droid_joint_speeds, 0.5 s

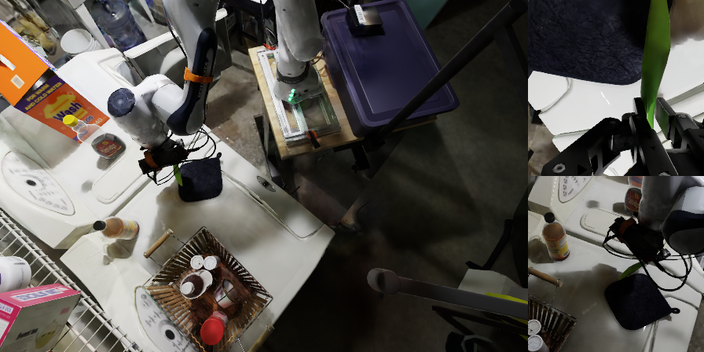R joints 0 16 27 -120 -10 136 116, 522 257 98, 0 2 -100, 99 12 1, 14. Camera 289 637 930, -7 -26 -96, -96 26 0

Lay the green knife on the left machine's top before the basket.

[0.35, 0.07, 0.13, 0.05, -0.09, -0.02, 0.18, 1.00]
